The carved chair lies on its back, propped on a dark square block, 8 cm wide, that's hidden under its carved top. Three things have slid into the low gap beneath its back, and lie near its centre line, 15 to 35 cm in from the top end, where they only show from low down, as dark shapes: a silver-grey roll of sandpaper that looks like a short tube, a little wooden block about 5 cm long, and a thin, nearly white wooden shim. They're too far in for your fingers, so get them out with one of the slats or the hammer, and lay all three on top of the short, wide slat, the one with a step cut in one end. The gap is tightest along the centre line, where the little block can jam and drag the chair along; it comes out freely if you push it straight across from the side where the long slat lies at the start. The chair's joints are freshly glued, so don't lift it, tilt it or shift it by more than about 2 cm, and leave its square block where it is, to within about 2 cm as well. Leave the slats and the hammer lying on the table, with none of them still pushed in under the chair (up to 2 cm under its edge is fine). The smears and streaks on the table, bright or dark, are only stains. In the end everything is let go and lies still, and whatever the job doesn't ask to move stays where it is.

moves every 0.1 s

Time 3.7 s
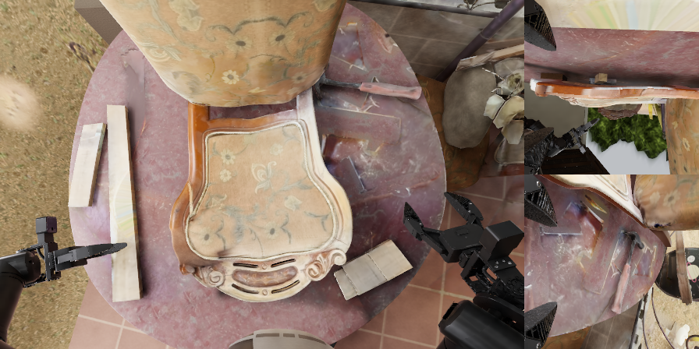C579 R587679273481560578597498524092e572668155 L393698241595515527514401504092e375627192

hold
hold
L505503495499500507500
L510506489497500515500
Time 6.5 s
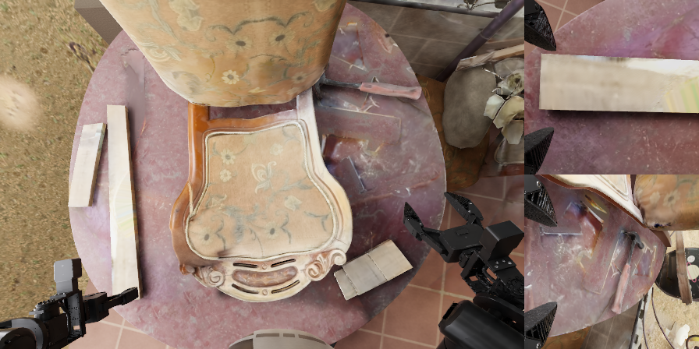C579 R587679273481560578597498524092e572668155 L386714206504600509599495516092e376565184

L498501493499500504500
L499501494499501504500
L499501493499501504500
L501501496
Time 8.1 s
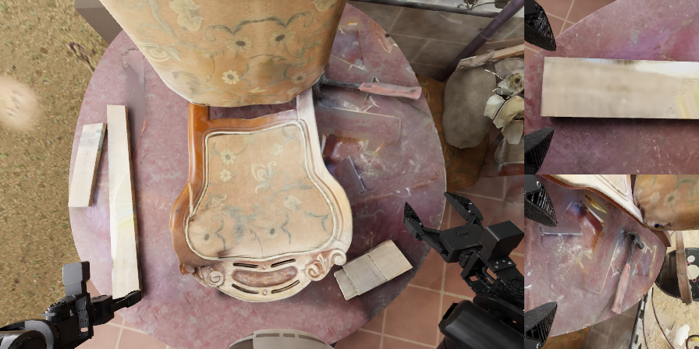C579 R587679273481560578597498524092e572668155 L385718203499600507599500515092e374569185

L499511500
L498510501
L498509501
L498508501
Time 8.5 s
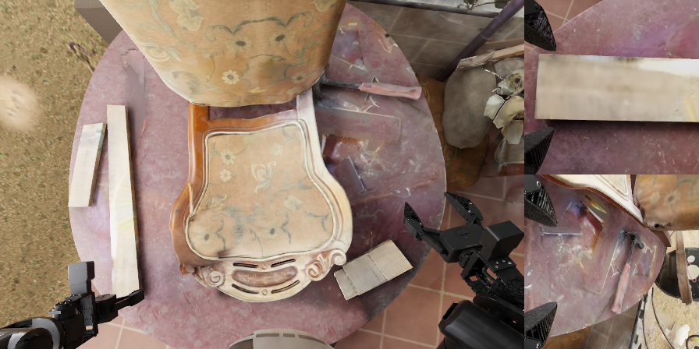C579 R587679273481560578597498524092e572668155 L385722203499600507599500515092e372573185

L498506502
L498506502
L498506502
L498506502
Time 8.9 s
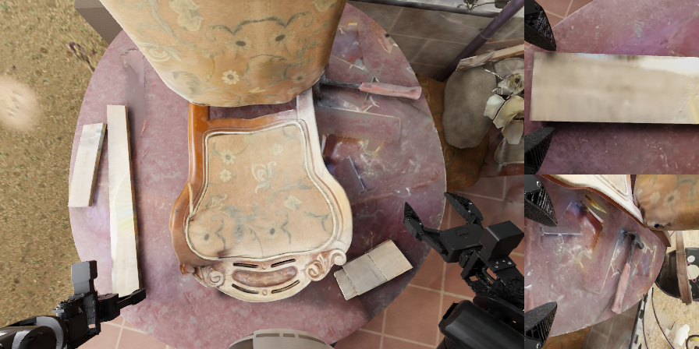C579 R587679273481560578597498524092e572668155 L385725203499600507599500515092e372575185

L498504502
L498501502500500501460
L498500502500500501460
L500500501500500500460
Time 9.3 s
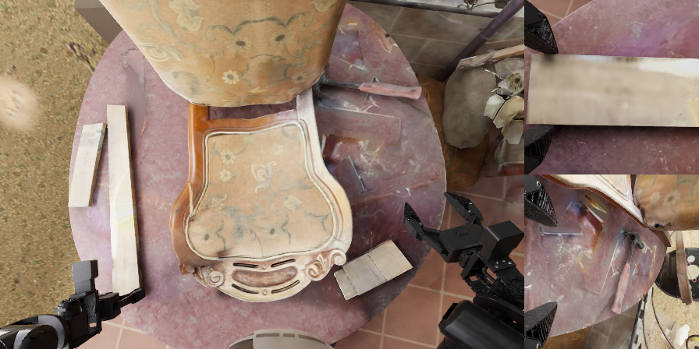C579 R587679273481560578597498524092e572668155 L385725203498600507599501515083e371576185

L500500501500500500460
L500500501500500500460
L500500501500500500460
hold
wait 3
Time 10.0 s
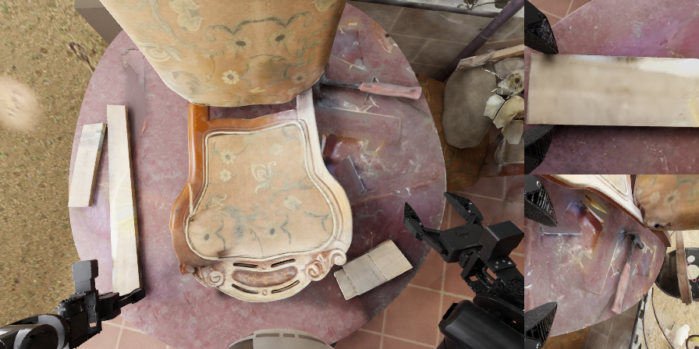C579 R587679273481560578597498524092e572668155 L385725203498600507599501515083e371576185

L489498501500505500490
L479495501500510500490
L466495502500514501490
L462497502500516501490
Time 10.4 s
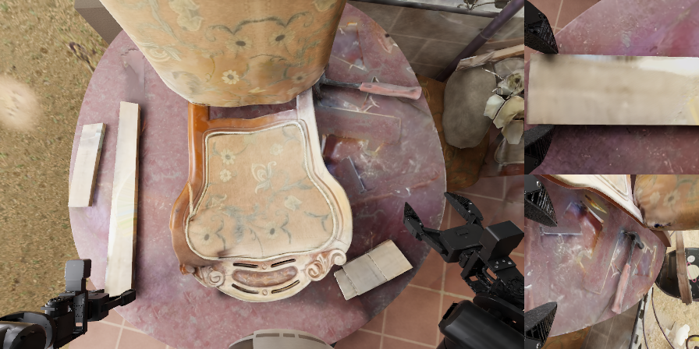C579 R587679273481560578597498524092e572668155 L377725204500600508600500499083e372574186

L461499501500516501490
L461499500500516501490
L461499500499516501490
L461499501499516501490
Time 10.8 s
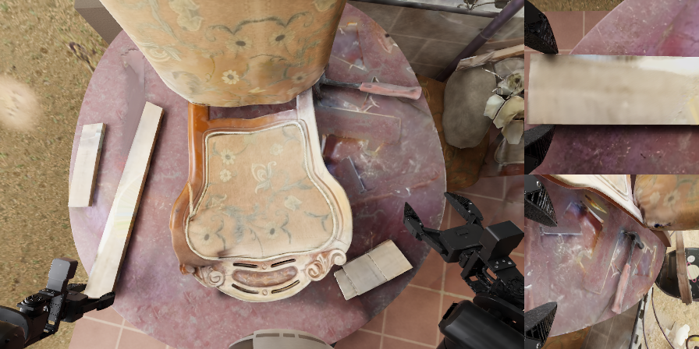C579 R587679273481560578597498524092e572668155 L362724205502600507597500475083e372574187

L462499501500516501490
L463499501500516501490
L463499500500516501490
L463499499500516501490
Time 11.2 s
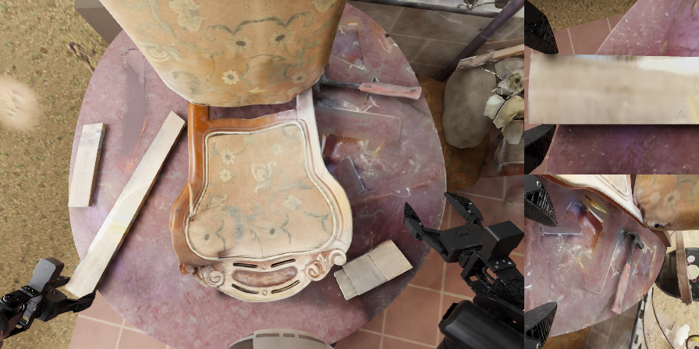C579 R587679273481560578597498524092e572668155 L348724207503600507588501452083e371578188

L465500499499516501490
L465500500499515501490
L466499502500515501490
L467499503500516501490
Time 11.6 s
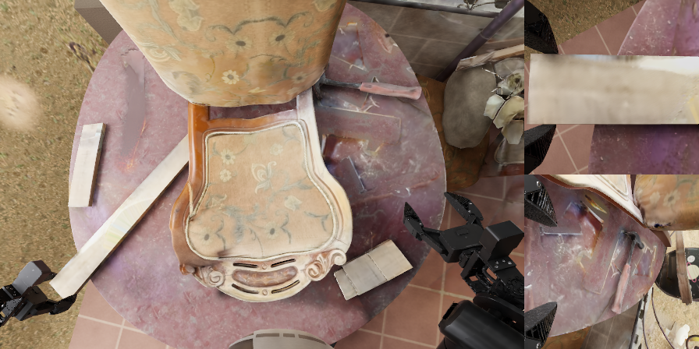C579 R587679273481560578597498524092e572668155 L335724207505600506574501433083e370583187

L469499504500516501490
L470499505500516501490
L473499507500516501490
L476499508500515501490
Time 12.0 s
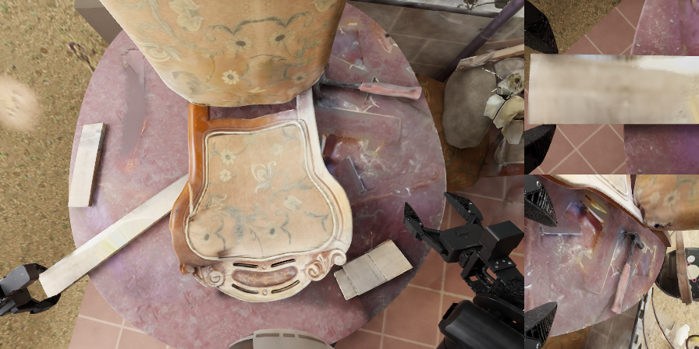C579 R587679273481560578597498524092e572668155 L324724210506600504556500417083e368592185

L485499506500509501490
L488499506500508501490
L488499507500511500490
L488499507500510500490
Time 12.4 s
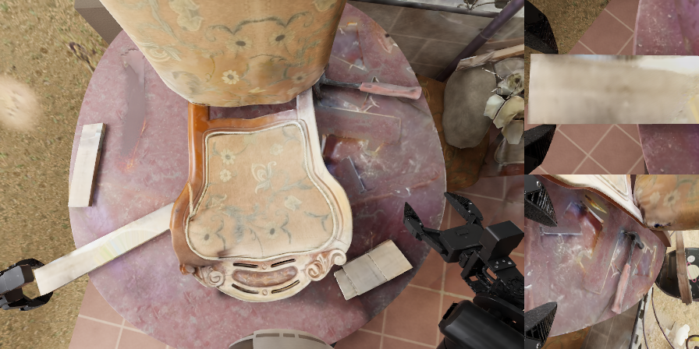C579 R587679273481560578597498524092e572668155 L320724212506600503543500410083e368599184

L492499506501505501490
L493498506501504501490
L493498504500505500490
L493498504500505500490
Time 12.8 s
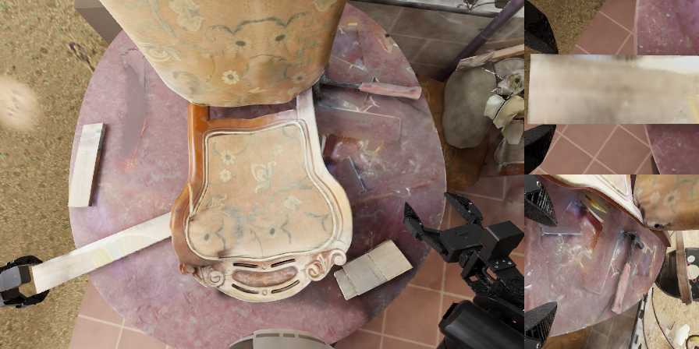C579 R587679273481560578597498524092e572668155 L318724213506600503536500407083e368604184

L493499505500505501490
L493499505500505501490
L493498505500505500490
L495498504501503500490
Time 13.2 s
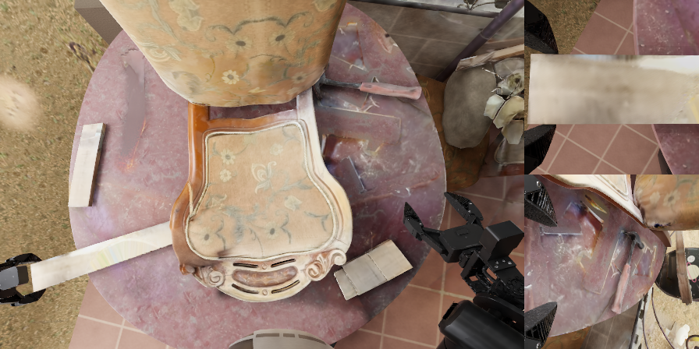C579 R587679273481560578597498524092e572668155 L316724214506600502529500404083e369610184

L497499503
L498498502
L498498501
L498498501
L498498501
L498498501
L498498500
L499499500
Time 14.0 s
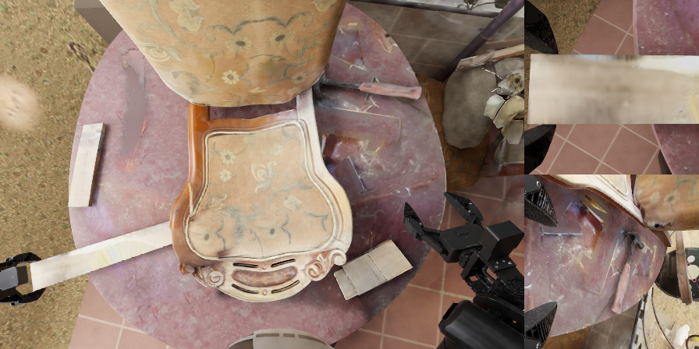C579 R587679273481560578597498524092e572668155 L315724215506600503529501404083e369610184

hold
hold
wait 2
L502500501
L505500501
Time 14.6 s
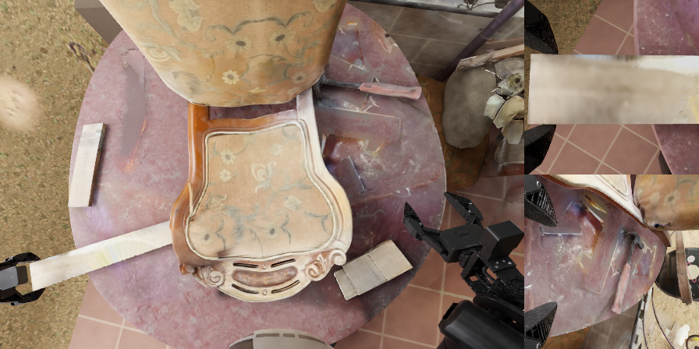C579 R587679273481560578597498524092e572668155 L315724215506600503529501404083e369609184

L507500502
L505500500
L506501500
L507501500
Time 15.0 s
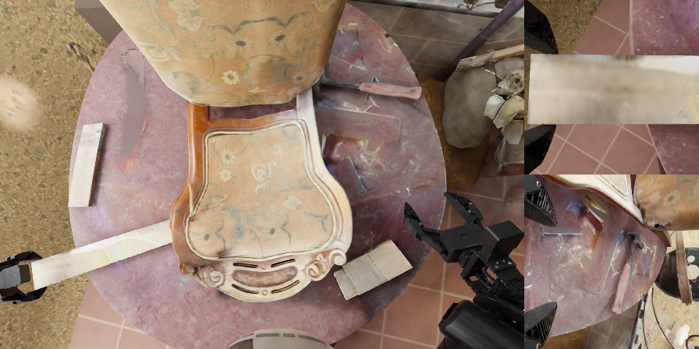C579 R587679273481560578597498524092e572668155 L317724216506600503529501404083e368606184

L508501501
L506500500
L506501500
L507501500
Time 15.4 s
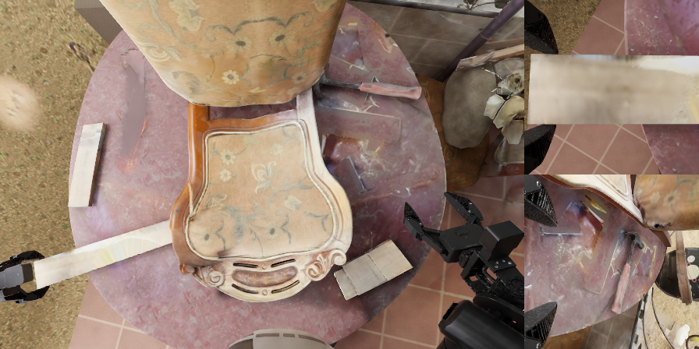C579 R587679273481560578597498524092e572668155 L319724217506600503529501404083e368603184

L508501500
L506500500
L506500500
L507501500
